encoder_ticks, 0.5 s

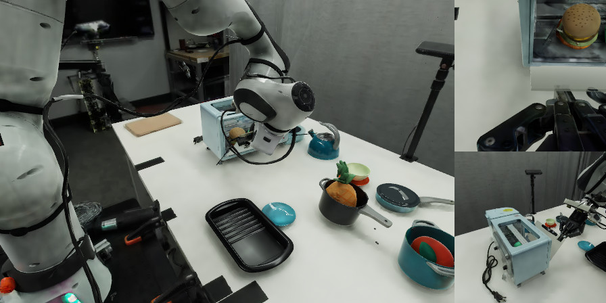R joints 10 23 -7 -122 71 127 43, 564 174 137, 8 73 -68, 100 -9 2, 0. Camera 101 -452 554, 45 74 -50, 84 -54 -4
2156,2313,1971,656,2855,3497,2537,0

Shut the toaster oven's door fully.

2180,2300,2019,666,2939,3482,2563,0
